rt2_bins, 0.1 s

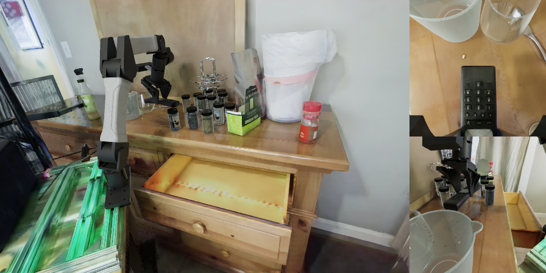R 216 343 98, -26 32 -91, 82 57 -4, 45. Camera 138 -588 360, 25 85 -46, 94 -33 -9

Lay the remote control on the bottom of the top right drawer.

0 127 115 136 126 131 110 152
